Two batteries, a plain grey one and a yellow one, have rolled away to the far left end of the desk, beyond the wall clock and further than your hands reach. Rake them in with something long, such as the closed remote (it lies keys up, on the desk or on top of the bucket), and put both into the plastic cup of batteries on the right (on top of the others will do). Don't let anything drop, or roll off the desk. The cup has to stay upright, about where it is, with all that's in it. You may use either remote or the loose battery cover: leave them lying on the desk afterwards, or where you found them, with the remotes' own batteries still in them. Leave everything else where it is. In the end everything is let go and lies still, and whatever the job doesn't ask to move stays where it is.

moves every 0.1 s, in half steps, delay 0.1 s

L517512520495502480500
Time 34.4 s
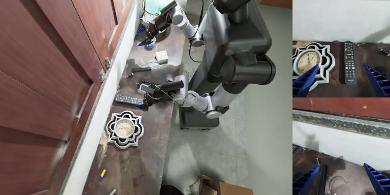C567 R485690439417554488487502599103e591689447 L485696333421559514517499599103e590690318

L532524538493502463500
L541528561489506449500e393472489
L554540571485508437500e340394355
L557542573484510444500
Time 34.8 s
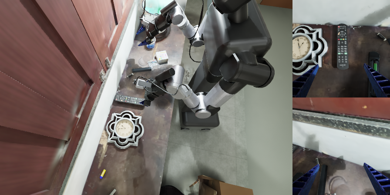C567 R485690439417554488487502599103e591689447 L493702343442581513519497598103e575685316

L577562560478506441500e360364406
L579568560480506458489e417426481
L565562564490510483489
L576566580500510500483
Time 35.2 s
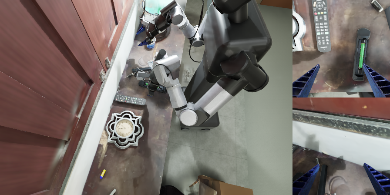C567 R485690439417554488487502599103e591689447 L507713357472596507523500597096e554668301

L580568580504508514487
L574560570506510511486e521520507
L563550558503510508492e507508505
L526522527499506508500
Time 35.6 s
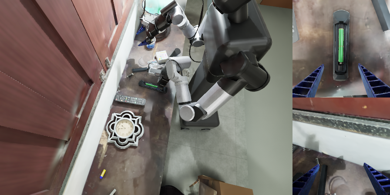C567 R485690439417554488487502599103e591689447 L522726372466593510528500596077e558674306

L514506512
hold
hold
hold
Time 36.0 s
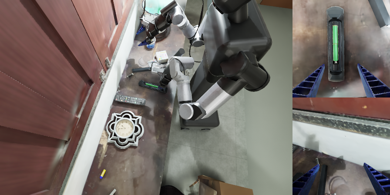C567 R485690439417554488487502599103e591689447 L524728375464593511530501595075e560675305

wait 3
L529512476503500506500
L558524452506500513500
L557546462503502506500
L535558487
L513550494
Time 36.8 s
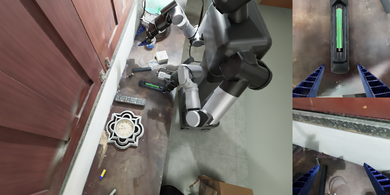C567 R485690439417554488487502599103e591689447 L532734369458590514530499595075e568676297

L511540492
L503520495498498500470
L501506496498498500470
L500500498500500500484
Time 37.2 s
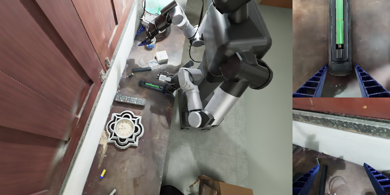C567 R485690439417554488487502599103e591689447 L534741368458590513530500595055e571677296

hold
hold
hold
L485502508501496508500
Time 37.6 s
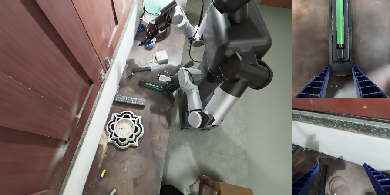C567 R485690439417554488487502599103e591689447 L534741368458590513530500595049e572677296

L470502514504492516500
L459502522507488523500
L449502525506484529500
L455502524506486531500
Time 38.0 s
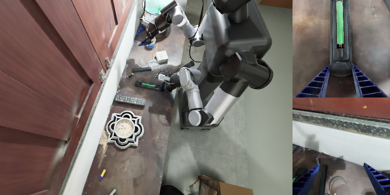C567 R485690439417554488487502599103e591689447 L526740371444582512522500598049e573679299

L458504520507488533500
L462506515505488536500
L466506515503490538500
L469508512503492536500
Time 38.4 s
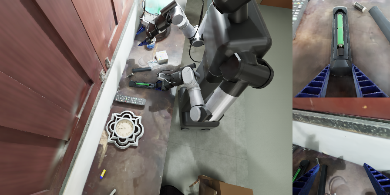C567 R485690439417554488487502599103e591689447 L516739375423563509512500599049e577684305

L469508510501492536500
L475508508500492530500
L481508507499494522500
L490508501499498510500
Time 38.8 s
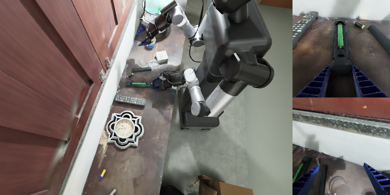C567 R485690439417554488487502599103e591689447 L509739377409541505505500600049e581687312

L500508498
L502506500
L502506500
L502506498
L502506498
L502506500
L502504500
L502504498
L502506498
L502504500
L502504500
L502504500
L502504500500500500489
L502504500500500500489
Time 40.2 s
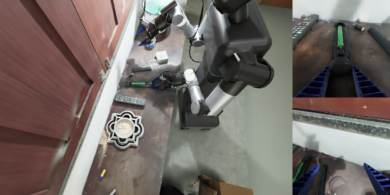C567 R485690439417554488487502599103e591689447 L508740378408538505505500600049e581688314

L502504498500500498489
L502504500
hold
L502476488499498494490
L505448477499496490490
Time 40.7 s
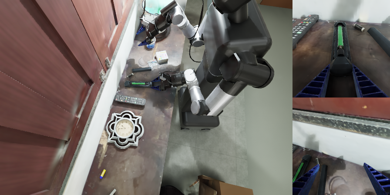C567 R485690439417554488487502599103e591689447 L509739377408540505505500600049e581687313

L501412464503492490490
L500394456504490487490
L496406430505490489490
L494426410505492491490e520474429
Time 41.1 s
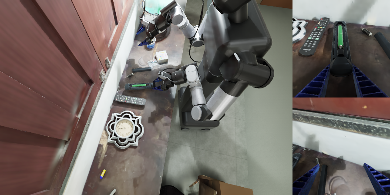C567 R485690439417554488487502599103e591689447 L511725367413550499500501600049e580684304

L490446388503490492490e533462415
L489458380505490491490
L489460374503490492490
L489458374503490494490
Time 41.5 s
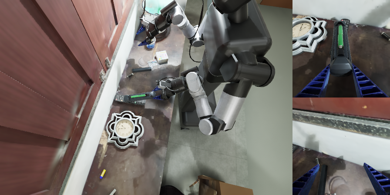C567 R485690439417554488487502599103e591689447 L510717343419558495494500600049e584673286

L487458375503492494490
L489460374501492494490e533382417
L485458375499492494490e533370433
L487464375501492494490
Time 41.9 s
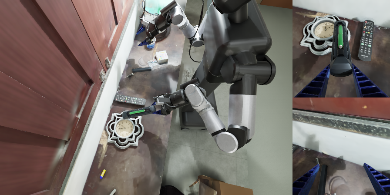C567 R485690439417554488487502599103e591689447 L509711316425565491487499599048e589649267

L481466375499492494490
L482476373499492490490
L477480376499494492490
L475488376499496492490
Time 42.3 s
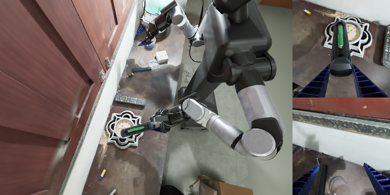C567 R485690439417554488487502599103e591689447 L506707290431571488481498598048e590617261

L475496378499496490490
L475498376496498488490
L473498377501496490490e471468520
L472498375501496490490
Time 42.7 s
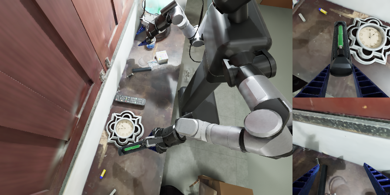C567 R485690439417554488487502599103e591689447 L502707266437577487478498597048e582597266

L476498398499496492490
L481498420497498494490
L489500461
L494498487
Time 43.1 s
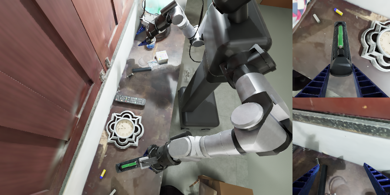C567 R485690439417554488487502599103e591689447 L498707246442580486475499597048e575595269

L497498505
L497498505
L497498505
L497498505
L496498503
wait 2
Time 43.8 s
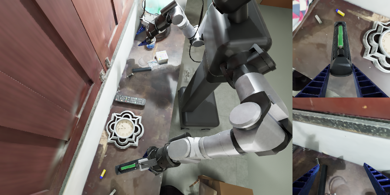C567 R485690439417554488487502599103e591689447 L498706246442580486475499597048e573596270

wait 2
L454504486502500498490
L409510472501500496490
L392512465497500496490
L398514462499498494490
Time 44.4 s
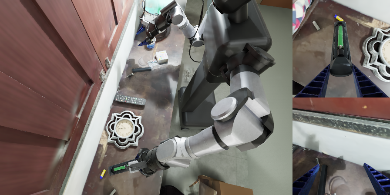C567 R485690439417554488487502599103e591689447 L485708243444582487475498597048e562600275

L406510463
L412506464
L446524471
L469538482
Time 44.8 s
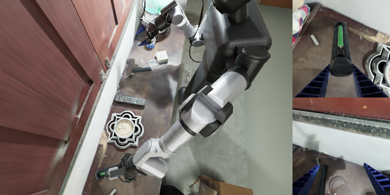C567 R485690439417554488487502599103e591689447 L466711238446583487475498597048e546615284

L511528494
L535506505
L547484516504498487490
L545466522509496477490
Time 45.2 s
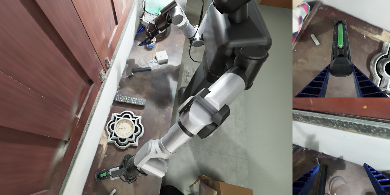C567 R485690439417554488487502599103e591689447 L469715237447584486474500597049e545618284

L539458521507494475490
L539460521507490475490
L547472530503490481490
L555484531501488490490
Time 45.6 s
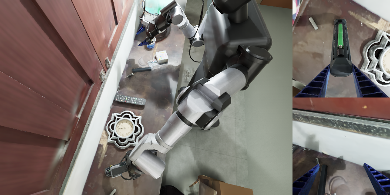C567 R485690439417554488487502599103e591689447 L478707243464592489468499595048e543607289

L566496541501486496490
L569498545502488500490
L571500549502488500490
L569500549502488498490
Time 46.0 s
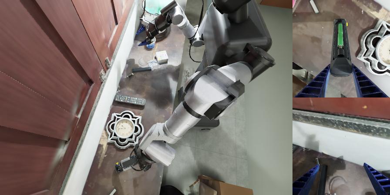C567 R485690439417554488487502599103e591689447 L491706251467593486460500592048e546593293

L568500551502488498490
L567500549500488500490
L554500543500490500490
L545500536502492500490
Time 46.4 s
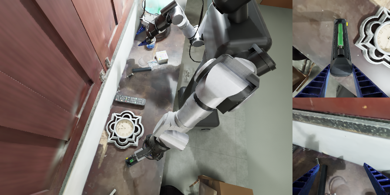C567 R485690439417554488487502599103e591689447 L504706261469593483453500588048e552583294

L529488490494500513490
L520478453486506528490
L510494410489508526490
L498512385494512517490
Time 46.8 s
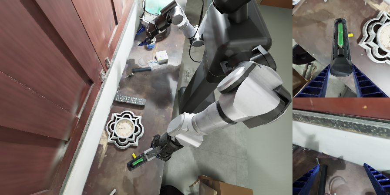C567 R485690439417554488487502599103e591689447 L510704256457588479455500589048e565582283

L494512355492510515490
L494512357492510515490
L496506412495504511490
L498498470
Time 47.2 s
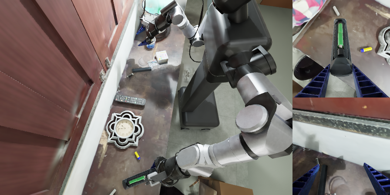C567 R485690439417554488487502599103e591689447 L509707231447582479463499593048e579595268

L496498501
hold
hold
hold
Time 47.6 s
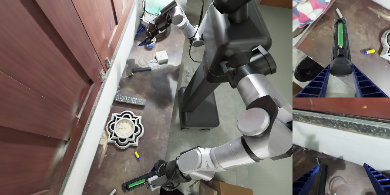C567 R485690439417554488487502599103e591689447 L509707229446581479463499593048e580597267

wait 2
L474502489498500500490
L458512486
L435518481
L454520486
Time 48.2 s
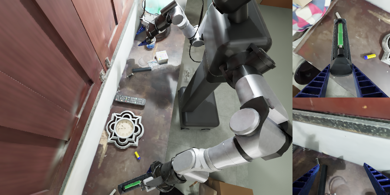C567 R485690439417554488487502599103e591689447 L502708227445581479463500593048e575600268

L439522480500496500490
L419528471
L409522468
L424516460
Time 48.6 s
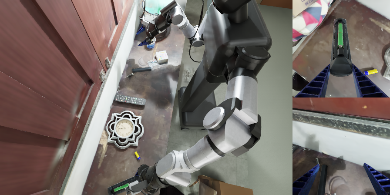C567 R485690439417554488487502599103e591689447 L487712223446581479462499592048e561611272

L451526466
L473540480
L514530496
L536508511
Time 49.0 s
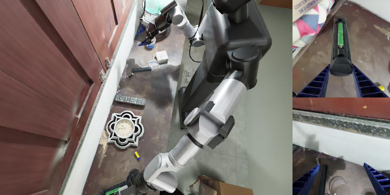C567 R485690439417554488487502599103e591689447 L478718218446581478462500592049e554626276

L559502530502498502490
L567506543
L554492555509492491490
L524488543509492489490
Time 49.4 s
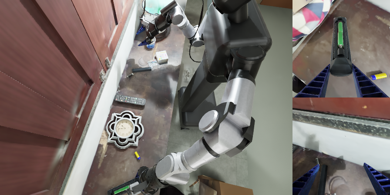C567 R485690439417554488487502599103e591689447 L490718222447581476459500591049e560613271

L517472538508490485490
L530466544513480478490
L524458557513480476490
L523460551513478476490
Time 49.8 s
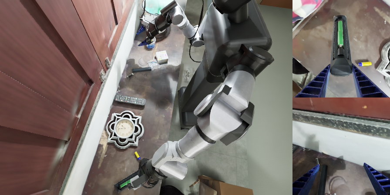C567 R485690439417554488487502599103e591689447 L495712233460589478449498586048e553602280

L523462547515476476490
L528476555508476485490
L533488560501478494490
L537500562503482495490
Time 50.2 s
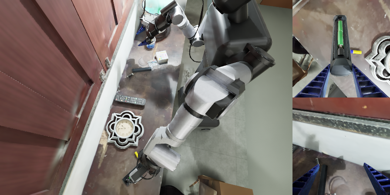C567 R485690439417554488487502599103e591689447 L500706244476595480434499575048e546593293

L529500550502486498490
L521490531491492507490
L516480516484496516490
L524516481477496523490
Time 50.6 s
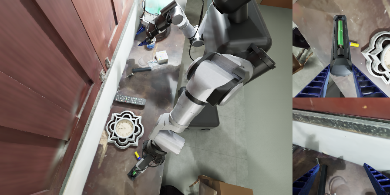C567 R485690439417554488487502599103e591689447 L504704252474593474428499570048e547587298

L529556449469492526490
L536580442467490527490
L532584439468492529490
L535586433468490529490
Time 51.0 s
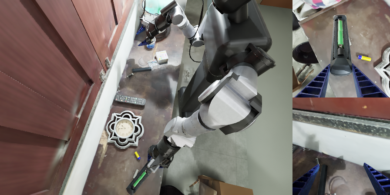C567 R485690439417554488487502599103e591689447 L508714241457576452425501567048e554595283

L534586429466490529490
L530572443473492522490e479630497
L526558456480494515490e491608505
L511526474487498508490
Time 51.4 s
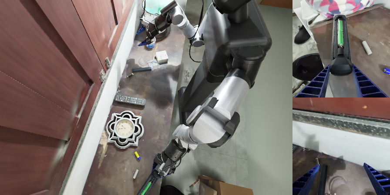C567 R485690439417554488487502599103e591689447 L514729227448554434421499562048e553621276

L505510493
hold
hold
hold
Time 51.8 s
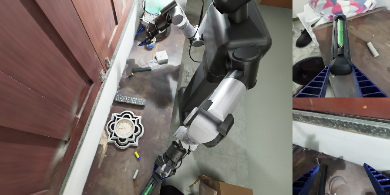C567 R485690439417554488487502599103e591689447 L515731225447551432421500561048e553625276

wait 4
L503482506507512491490
L503464510514524482490
L509444509520532473490
L509434519524540468490
L505432509520534473490
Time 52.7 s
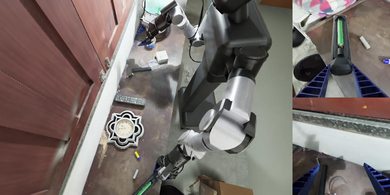C567 R485690439417554488487502599103e591689447 L516723228445567450437505577048e563611270

L500458514516524484490
L492460515516524486490
L502466512514520484490
L497452508514526482490
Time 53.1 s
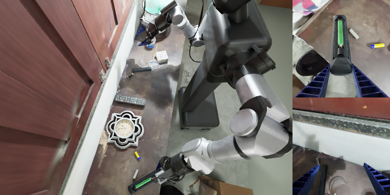C567 R485690439417554488487502599103e591689447 L517714231449581471455503589048e578598267

L501448520520538471490
L480468517512530482490
L467500521505518493490
L476534519505508493490
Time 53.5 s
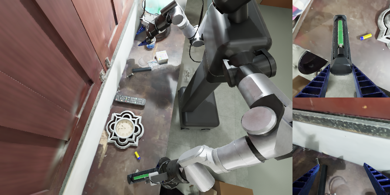C567 R485690439417554488487502599103e591689447 L515708235457590490476500597048e582596267

L482538501
L491534495
L518520501
L542506508
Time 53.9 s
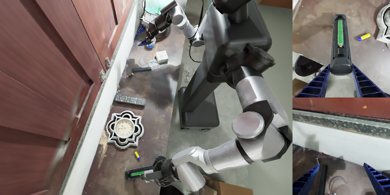C567 R485690439417554488487502599103e591689447 L512713236459591491479499598048e579601266

L551488521505498489490
L551470531507496479490
L549458536508488473490e463432539
L546462538508482473490
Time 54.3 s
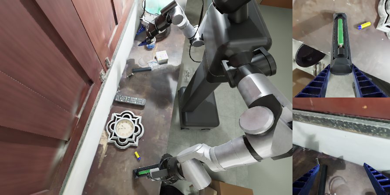C567 R485690439417554488487502599103e591689447 L522710239469595493475499597048e580594268

L543482545506480483490
L541498545501480496490
L529494522496488515490
L516484498488496530490
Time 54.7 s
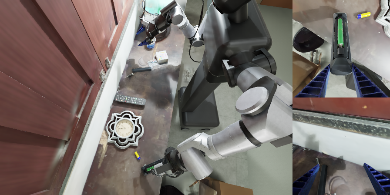C567 R485690439417554488487502599103e591689447 L529705246476597491462499592048e576585275

L491508465487494534490
L472536441486492532490
L465546426486492532490
L463544424484492532490
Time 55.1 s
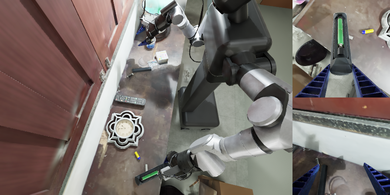C567 R485690439417554488487502599103e591689447 L525709237453586479458500591048e584588270

L478526459491494519490
L497506490
hold
hold
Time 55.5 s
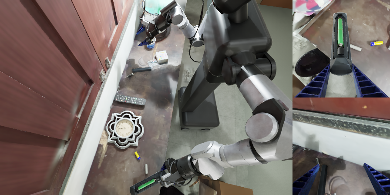C567 R485690439417554488487502599103e591689447 L522713230445579473456500590048e587598265

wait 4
L478512489499502504490
L457526480497504508490
L433542465494504515490
L415550455493504519490
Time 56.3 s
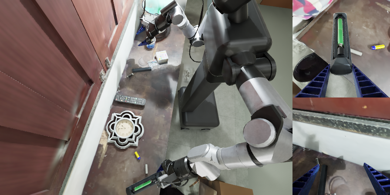C567 R485690439417554488487502599103e591689447 L516717227441576472458500591048e588607263

L405550455493504521490
L406548450491504521490
L423550456493504519490
L440550460494500517490
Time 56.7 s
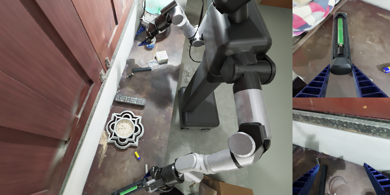C567 R485690439417554488487502599103e591689447 L497729219429565472463500593048e588635262

L470548472496496513490
L492544485497496508490
L501530492
L499516496
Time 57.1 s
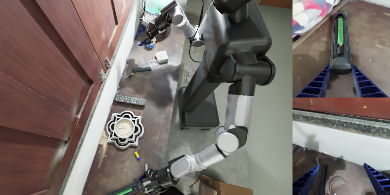C567 R485690439417554488487502599103e591689447 L491739215425558470464501593048e585657270

L502506498502498502522
L502506502502500500522
L502506502500500500515
L502504502
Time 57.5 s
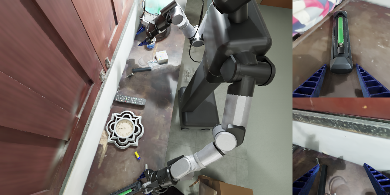C567 R485690439417554488487502599103e591689447 L491740214424558470463500593068e584659272

L503504504
L502502502
hold
L501460504502502498500
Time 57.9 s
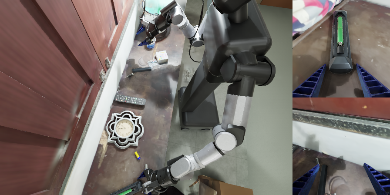C567 R485690439417554488487502599103e591689447 L491740214424558470463500593069e584657271

L499420508501504496500
L523442549501524480500
L549488594507540465500
L565506606510544456500
